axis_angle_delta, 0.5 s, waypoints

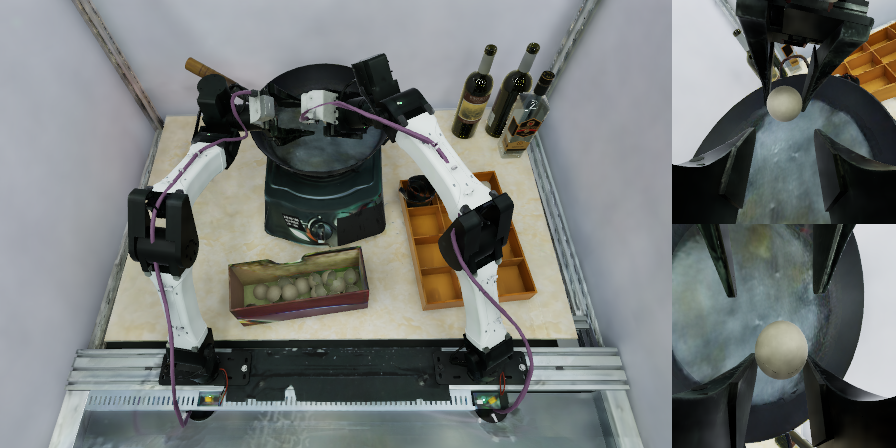R 494 -1 267, 47 65 -59, 80 -3 60, 41. L 482 64 285, 5 -100 2, -88 -5 -47, 58. Camera -154 -25 959, 48 3 -88, 0 -100 -4

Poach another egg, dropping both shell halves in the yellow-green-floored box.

right position: 0.0 0.0 0.3; rotation: 0.16 -0.80 -0.58 0.3; gripper: 3.0
left position: 0.1 -2.7 0.1; rotation: -0.14 -0.04 0.99 0.7; gripper: 5.8
